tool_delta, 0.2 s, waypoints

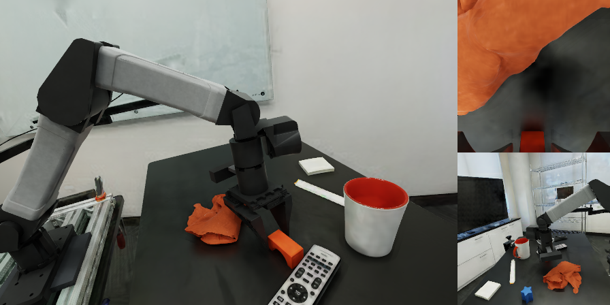R 42 327 319, 6 99 -11, 85 0 53, 48. Camera 354, -6 40 91, 99 15 0

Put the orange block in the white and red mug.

R500501500500500500457
